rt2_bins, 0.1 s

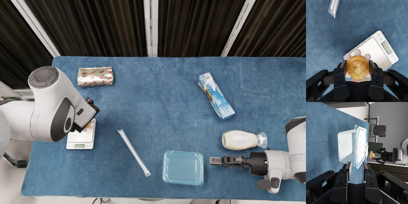R 292 -241 69, 10 96 -27, 1 27 96, 23. L 441 230 78, 0 1 -100, -80 60 1, 42. Camera 181 -35 855, 39 1 -92, -1 -100 -2

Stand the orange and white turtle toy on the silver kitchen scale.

0 128 128 128 128 128 128 185 126 130 122 128 128 131 248
